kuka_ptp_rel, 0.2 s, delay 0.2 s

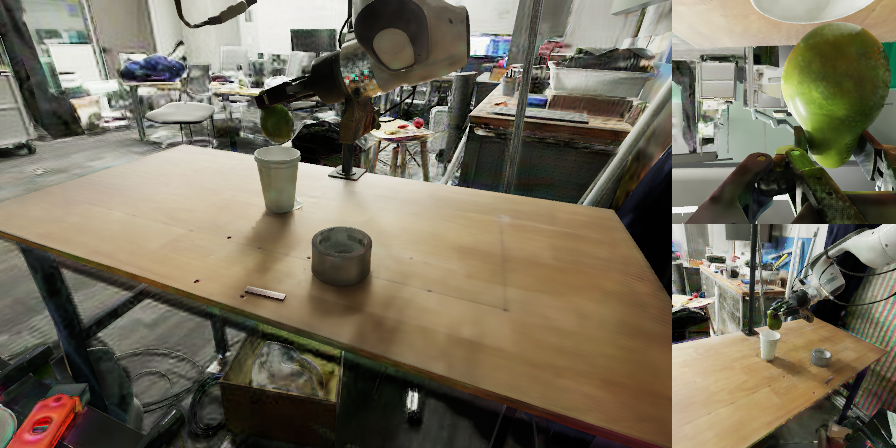R joints -31 32 15 -94 57 90 -127, 627 37 219, 0 94 -33, -100 0 0, 35. Camera 60 -362 320, 81 37 -46, 43 -90 2

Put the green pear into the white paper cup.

PTP_REL {A1 0.31, A2 1.68, A3 -0.28, A4 0.06, A5 -0.45, A6 0.98, A7 -1.00}
GRIP(0.2)
